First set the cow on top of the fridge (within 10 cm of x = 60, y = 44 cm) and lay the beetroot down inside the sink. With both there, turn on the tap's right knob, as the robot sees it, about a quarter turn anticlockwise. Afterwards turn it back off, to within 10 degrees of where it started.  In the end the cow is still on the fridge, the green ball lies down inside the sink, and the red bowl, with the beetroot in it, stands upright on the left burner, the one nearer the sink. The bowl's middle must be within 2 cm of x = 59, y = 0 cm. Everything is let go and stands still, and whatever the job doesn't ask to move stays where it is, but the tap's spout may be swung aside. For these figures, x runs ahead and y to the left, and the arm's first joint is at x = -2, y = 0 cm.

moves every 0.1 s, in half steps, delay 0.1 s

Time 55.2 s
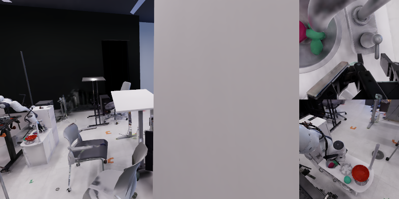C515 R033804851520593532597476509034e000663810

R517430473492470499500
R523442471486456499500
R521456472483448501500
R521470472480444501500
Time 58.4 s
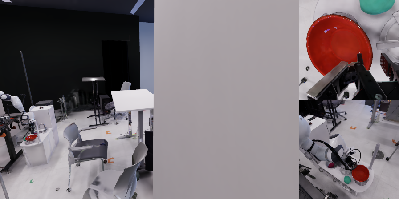C515 R025793803512594467473535590034e000644820

R499508521494462502500
R500508526496466501500
R504508530498472501500
R508508535501478502500
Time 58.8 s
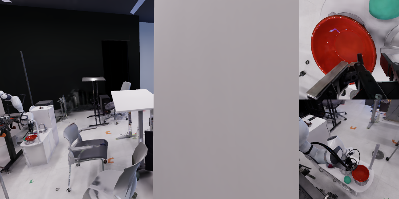C515 R024793801515592464466539586034e000644821

R510508538501480502500
R512508540503482503500
R512508540503482503500
R509508536504486502500
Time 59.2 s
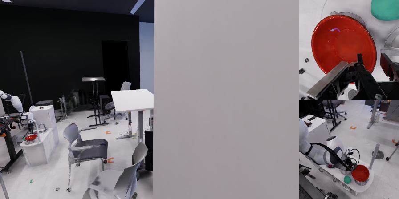C515 R023793801516592464462539584034e000644822

R508508529503490500500
R506508516
R505508506
R504508499
